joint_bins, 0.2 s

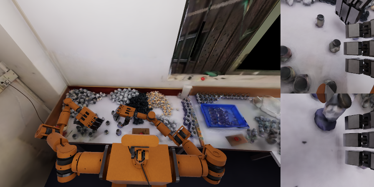R joints 148 -101 -140 -51 -57 -31 108, 406 196 60, -35 8 -93, -84 -48 27, 52, tips -135 -50 133, -153 -110 132, -128 -137 130, -105 -163 116. L joints -134 -38 -60 61 -135 -128 -59, 363 446 115, 41 8 -91, 22 -97 1, 53, tips -133 59 130, -147 119 128, -122 145 128, -97 169 116. Camera -122 -3 1133, 65 1 -76, 3 -100 1

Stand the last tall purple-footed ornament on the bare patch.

127 131 127 122 126 130 132 128 128 129 129 122 123 128 121 122 128 122 123 128 128 128 128 128 128 128 128 111 128 128 128 128 128 128 128 128 128 128 128 128
